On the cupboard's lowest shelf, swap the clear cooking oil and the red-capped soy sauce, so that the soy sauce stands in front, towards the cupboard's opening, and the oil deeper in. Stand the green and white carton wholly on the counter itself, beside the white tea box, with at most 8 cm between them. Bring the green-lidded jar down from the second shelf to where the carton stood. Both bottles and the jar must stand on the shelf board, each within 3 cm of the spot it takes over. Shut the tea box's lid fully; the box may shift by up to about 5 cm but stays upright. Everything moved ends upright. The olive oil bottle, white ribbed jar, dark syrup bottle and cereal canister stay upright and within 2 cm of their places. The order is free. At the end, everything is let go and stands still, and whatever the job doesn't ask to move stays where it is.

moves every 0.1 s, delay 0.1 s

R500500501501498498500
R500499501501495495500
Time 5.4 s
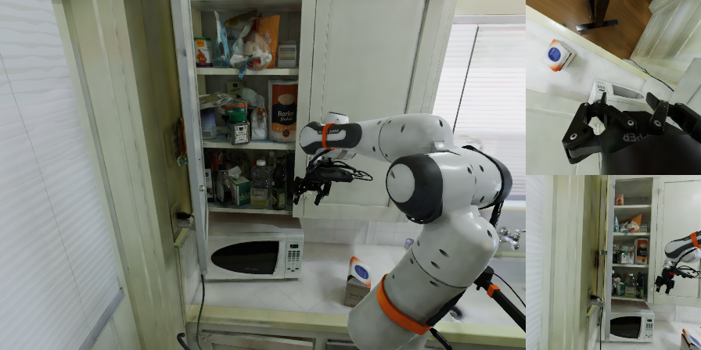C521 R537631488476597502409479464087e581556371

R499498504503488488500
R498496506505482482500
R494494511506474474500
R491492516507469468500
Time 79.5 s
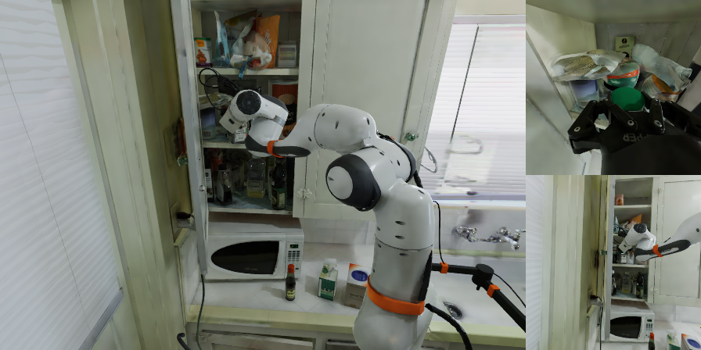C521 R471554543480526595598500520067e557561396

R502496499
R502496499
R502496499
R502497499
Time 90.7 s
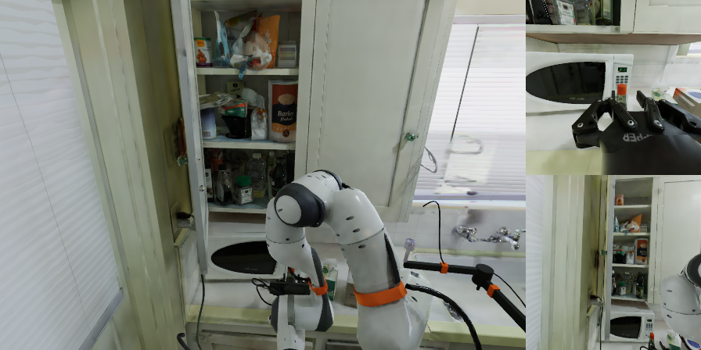C521 R526705483508504600600500492051e527583413

R501501507
R501502513
R502503527
R503505539500500501500
R504508544
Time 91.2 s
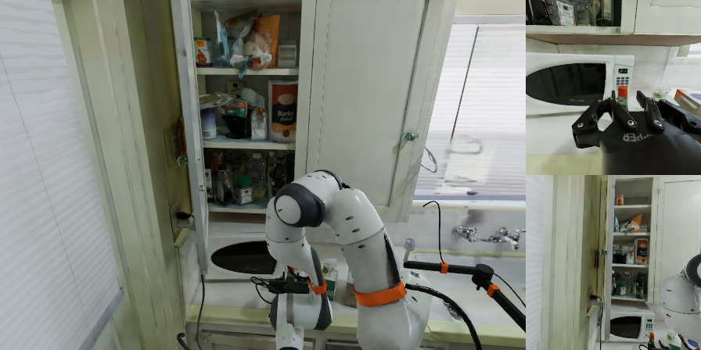C521 R526704486509502600600500491051e528584414

R504510544
R504511536
R503511530497499500500
R503511518497498500500
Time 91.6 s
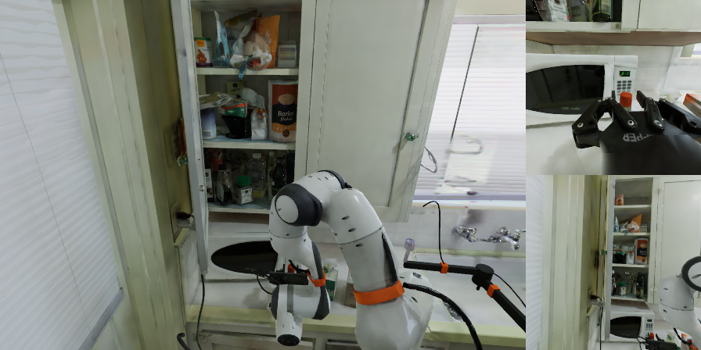C521 R527704497510501600600500490051e529586417

R503510510497498500500
R502509505496498500500
R502508503496498500500
R501506504497499500500
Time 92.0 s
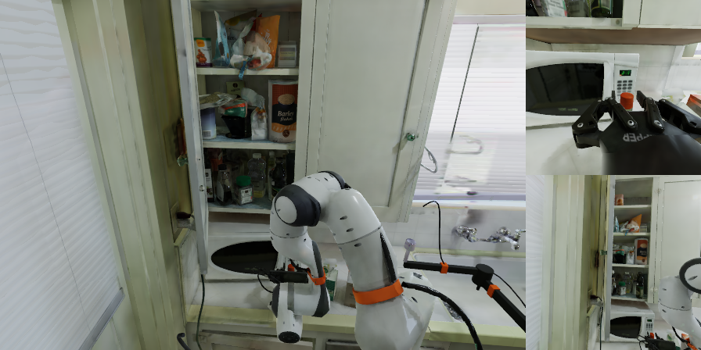C521 R527706500509501600600500491051e529587419

R502506504497499500500
R502506504497499500500
R502505504
R501502503498499501460
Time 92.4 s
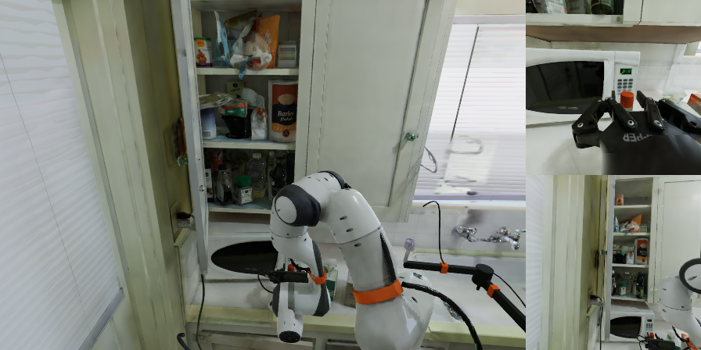C521 R528707500509503600600499491051e530587419

R501500502499500501460
R500499500500500501460
R499498499500500501461
R499498499500500500471
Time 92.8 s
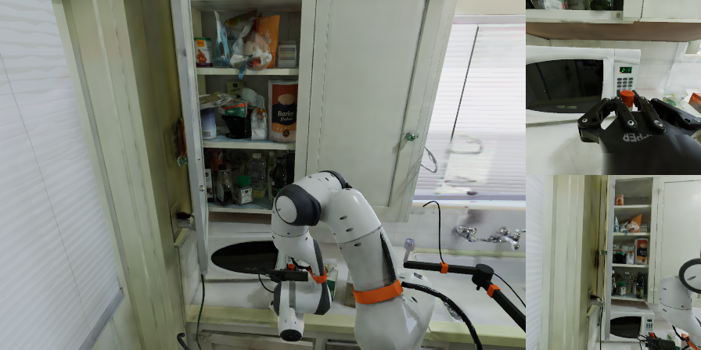C521 R528708501508504600600499492028e530587420

R499498499500500500471
R499497499500500501471
R499496499
R499493499
R499490499
R500489499
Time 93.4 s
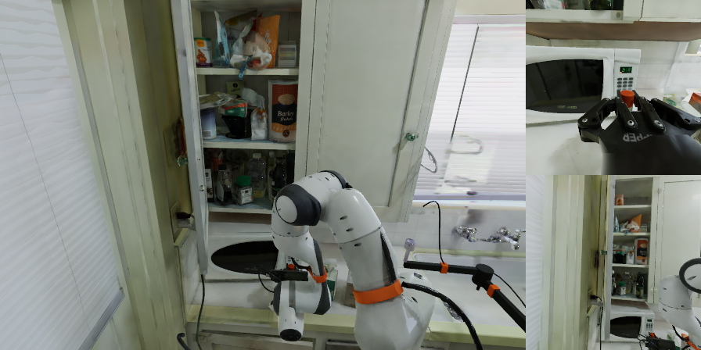C521 R528708501508504600600500492028e530586419

R500488499
R501488498
R502489498
R502489498
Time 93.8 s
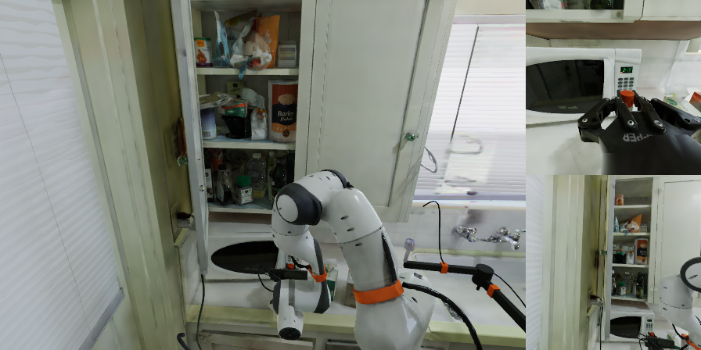C521 R527707501508505600600501492028e531586419

R502489498
R502489498
R502490498
R501492499
R501495500
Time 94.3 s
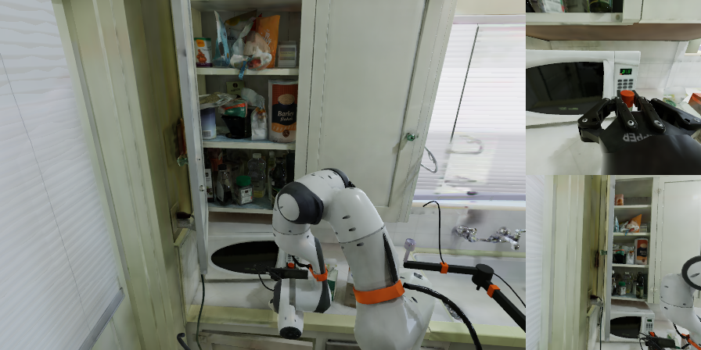C521 R528706501508505600600501492028e531584418

R500497500
hold
hold
hold
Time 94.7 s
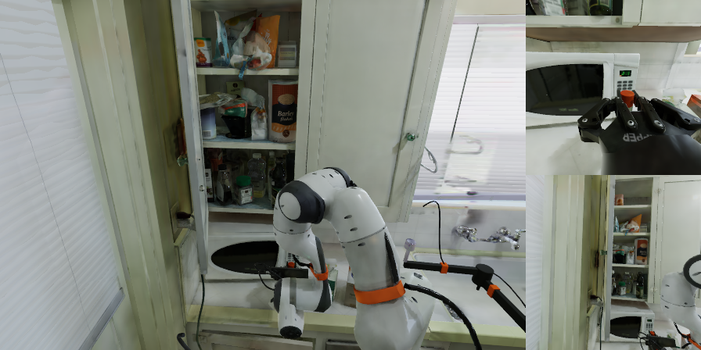C521 R528705501508505600600500492028e532583417

R496491501
R493483501
R483459502501501500490
R475438503502502501490
R468420502501504503490
